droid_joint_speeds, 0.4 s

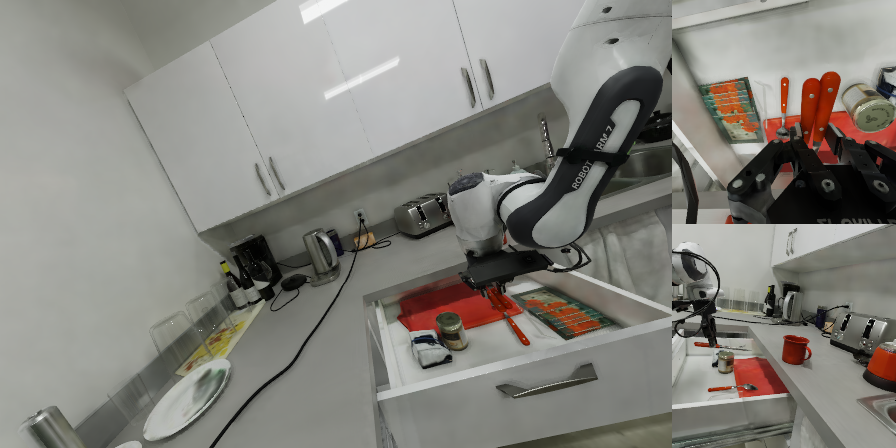R joints 30 24 -21 -123 -14 150 79, 586 59 0, 11 -23 -97, 83 55 -4, 30. Camera 390 633 413, 77 -62 -14, -62 -68 -38

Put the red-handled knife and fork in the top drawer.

[-0.17, 0.58, 0.12, 0.24, 0.08, 0.33, 0.02, 1.00]
